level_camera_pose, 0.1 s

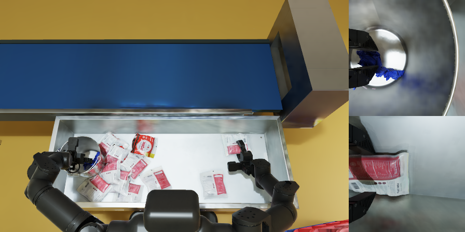R 389 1479 475, -8 72 68, -10 -69 72, 80. L -542 1433 379, 0 98 18, 100 0 -3, 32. Camera 1510, -1 90 43, 100 1 0
R597870369492572568490431572080 L365858345500598518600500497032

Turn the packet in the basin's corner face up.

R598870368492573568490431572080 L364858345501598518600500497000
